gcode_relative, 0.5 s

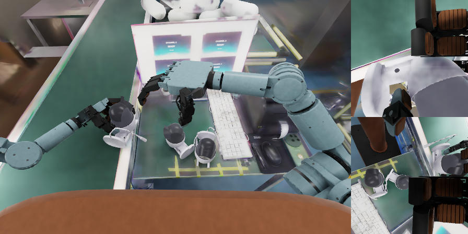R 371 22 326, -16 -2 -99, -71 -69 13, 123, tips -78 -50 122, -114 -186 107, -92 -203 100, -14 -81 60, 5 -91 52. L 422 213 191, -40 -64 -65, 91 -23 -34, 82, tips -68 65 112, -94 165 114, -68 172 112, -12 82 61, 8 91 52. Base. Camera 62 3 692, 62 2 -79, 1 -100 -1

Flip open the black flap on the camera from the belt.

T1 G91 G1 X-1.6 Y-27.5 Z-3.5 A0.2 B0.4 C-0.1 S123.1
T1 M100 (ring) 0.0 0.4 -0.9
T2 G91 G1 X-3.0 Y12.6 Z0.8 A0.6 B0.4 C-3.9 S36.4
